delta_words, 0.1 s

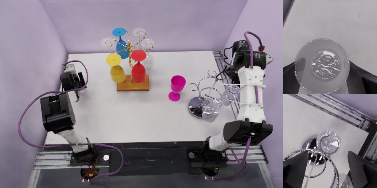R 437 653 472, 59 76 27, 43 -2 -90, 71. L -423 869 632, -27 48 83, 95 0 30, 69. Camera 954, -2 84 53, 100 2 0

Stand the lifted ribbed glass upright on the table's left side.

R left 1 up 1 near 2 tipaway 0 open 1 L close 41
